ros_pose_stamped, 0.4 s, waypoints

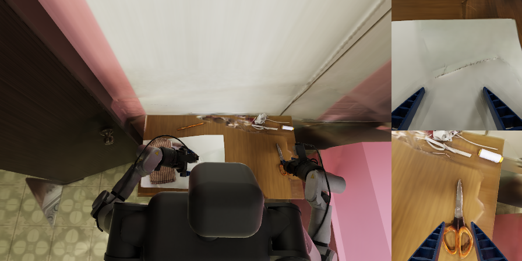R 286 -408 79, 48 13 -87, 26 -96 0, 41. L 273 48 13, 2 -71 -71, -100 -2 0, 89. Camera 41 23 1220, 32 2 -95, 2 -100 -1
right_pose: {position: {x: 0.2855, y: -0.4083, z: 0.0790}, orientation: {x: -0.957, y: -0.129, z: -0.256, w: 0.035}}
right_gripper: {position: 0.0408}
left_pose: {position: {x: 0.2732, y: 0.0476, z: 0.0128}, orientation: {x: 0.659, y: -0.647, z: 0.274, w: 0.267}}
left_gripper: {position: 0.0888}

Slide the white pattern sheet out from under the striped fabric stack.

right_pose: {position: {x: 0.3094, y: -0.3608, z: 0.0755}, orientation: {x: -0.935, y: -0.231, z: -0.263, w: 0.052}}
right_gripper: {position: 0.0421}
left_pose: {position: {x: 0.2732, y: 0.0474, z: 0.0123}, orientation: {x: 0.659, y: -0.648, z: 0.273, w: 0.266}}
left_gripper: {position: 0.0902}
